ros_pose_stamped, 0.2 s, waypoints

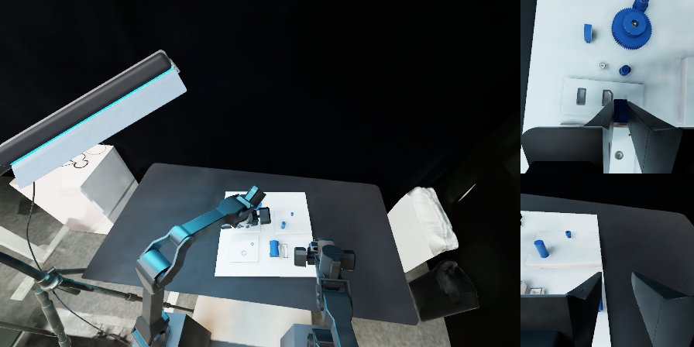R 288 -265 121, 85 -10 -52, -4 -99 12, 29. L 391 6 73, 39 -6 -92, 15 -98 13, 9. Camera -44 -67 861, 66 4 -75, 7 -100 1
right_pose: {position: {x: 0.2885, y: -0.2648, z: 0.1213}, orientation: {x: 0.872, y: 0.012, z: 0.485, w: 0.064}}
right_gripper: {position: 0.0291}
left_pose: {position: {x: 0.3907, y: 0.0056, z: 0.0734}, orientation: {x: 0.976, y: 0.085, z: 0.194, w: 0.048}}
left_gripper: {position: 0.0093}

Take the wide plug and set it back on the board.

right_pose: {position: {x: 0.2901, y: -0.2439, z: 0.1211}, orientation: {x: 0.860, y: 0.054, z: 0.503, w: 0.061}}
right_gripper: {position: 0.0292}
left_pose: {position: {x: 0.3866, y: 0.0042, z: 0.0861}, orientation: {x: 0.978, y: 0.108, z: 0.164, w: 0.069}}
left_gripper: {position: 0.0000}
